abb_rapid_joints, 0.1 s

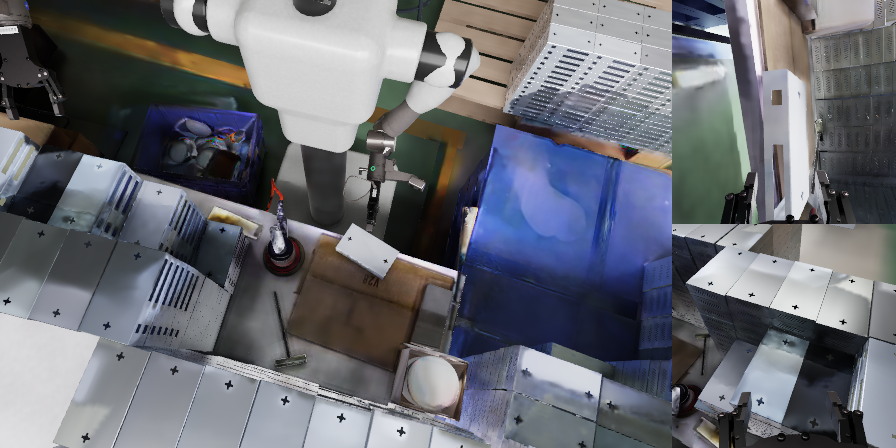R joints -74 44 110 -122 58 52 63, 264 -446 676, 76 31 -57, 38 -92 1, 70. L joints 44 11 33 -72 -114 -37 -54, 136 179 146, 95 12 -28, 29 -11 95, 55. Camera 537 180 1288, -32 -8 -94, -26 97 0
T_ROB_R: MoveAbsJ [-73.9,44.1,110.0,-121.8,57.6,52.5,63.0], vmax, fine, tool0;
T_ROB_R: g_MoveTo 70.2;
T_ROB_L: MoveAbsJ [44.4,10.9,33.4,-72.3,-113.8,-37.0,-54.3], vmax, fine, tool0;
T_ROB_L: g_MoveTo 54.9;

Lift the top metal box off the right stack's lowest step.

T_ROB_L: MoveAbsJ [44.0,10.0,33.0,-71.5,-114.2,-36.7,-54.6], vmax, fine, tool0;
T_ROB_L: g_MoveTo 54.3;
